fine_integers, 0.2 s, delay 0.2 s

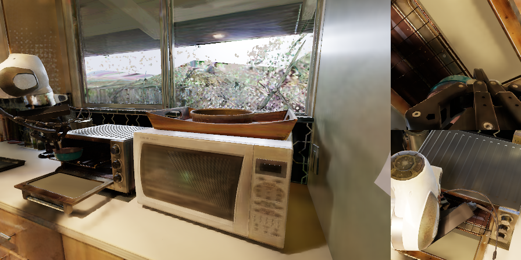R 411 224 232, 21 6 -98, -85 50 -15, 0. Camera 35 -614 439, 86 47 -19, 48 -88 0
41059,22425,23214,-14728,25288,-722,10

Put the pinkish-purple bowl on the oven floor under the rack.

39741,24615,26168,-23043,20396,-1701,16
